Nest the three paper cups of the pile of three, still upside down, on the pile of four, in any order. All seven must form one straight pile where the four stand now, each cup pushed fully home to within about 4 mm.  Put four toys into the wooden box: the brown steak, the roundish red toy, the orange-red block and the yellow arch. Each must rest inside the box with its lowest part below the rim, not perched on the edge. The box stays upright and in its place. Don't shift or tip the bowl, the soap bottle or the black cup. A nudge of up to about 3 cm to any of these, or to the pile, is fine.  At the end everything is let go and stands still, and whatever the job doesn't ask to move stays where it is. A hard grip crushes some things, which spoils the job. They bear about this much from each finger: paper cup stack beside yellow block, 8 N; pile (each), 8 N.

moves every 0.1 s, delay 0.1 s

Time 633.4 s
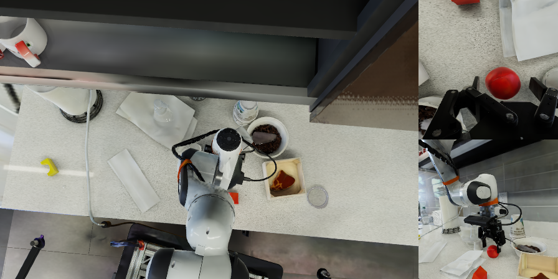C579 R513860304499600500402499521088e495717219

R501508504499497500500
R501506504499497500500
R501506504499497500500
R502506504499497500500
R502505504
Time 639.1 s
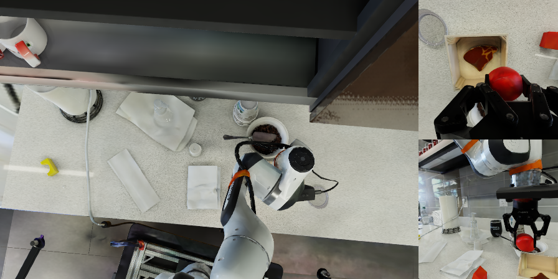C579 R557837285496600499401496490055e499714201

R531540505500496497490
R521542508500498498490
R514539510
R511530510
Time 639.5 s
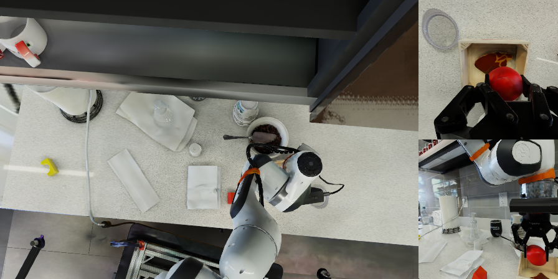C579 R564845284497600498401497486055e502715207

R509524511
R506519512
R505517513
R504516513
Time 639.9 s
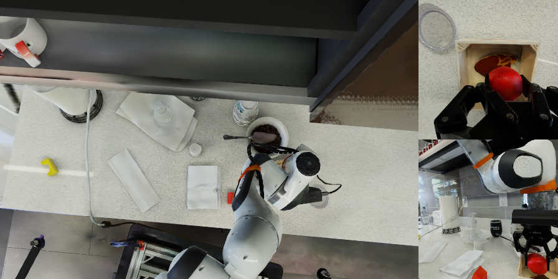C579 R564851284497600498401497486054e504716212

R504514512
R504513512
R504514512
R503514513
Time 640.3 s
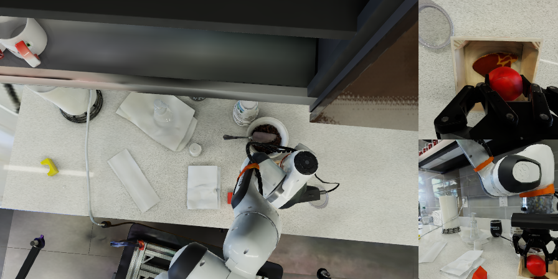C579 R563854285497600498401497486054e504717215

R503514513
R504512511
R505510510
R506508509
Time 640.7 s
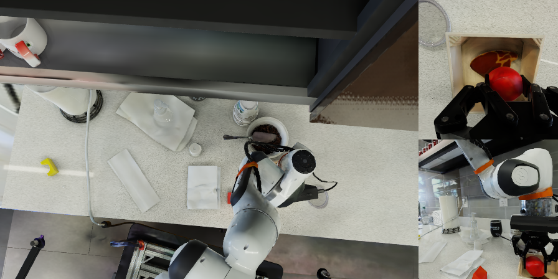C579 R562855286497600498401497486054e504717216

R507507509
R507507509
R506507508
R505505506
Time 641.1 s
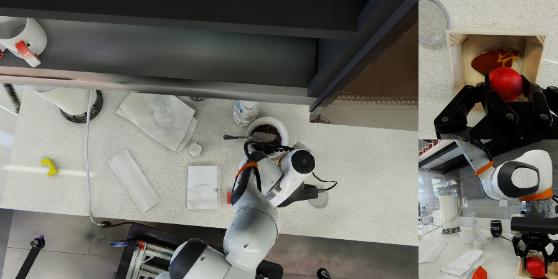C579 R563857287498600499401498486054e505718217

R504503504
R503500502
R502499501
R501498500
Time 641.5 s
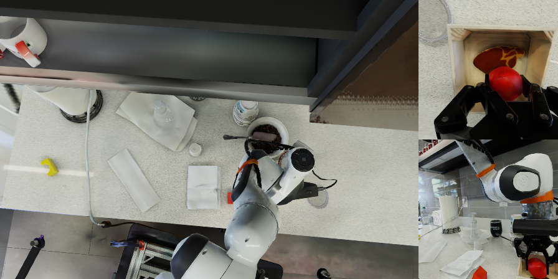C579 R564858289499600499401498486054e505719219

R500498499
R499499498
R499499498
R498499498
R498499498
R498499498
R498499498
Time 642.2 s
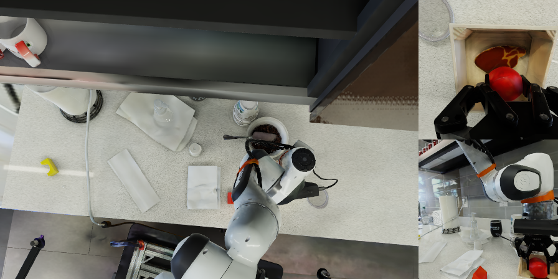C579 R564858289499600499401498486054e505719219

R498499498
R498499498
R498499498
R498499498
R498499498
R499499499
R499498499
R499498499
R499498499
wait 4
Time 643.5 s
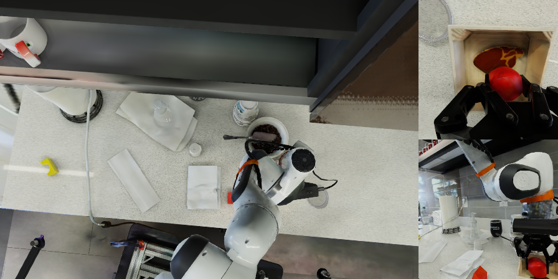C579 R564857288498600499401498486054e505718218

hold
R501501500500500500515
R501501500500500500515
R501501500500500500515
R500501501500500500509
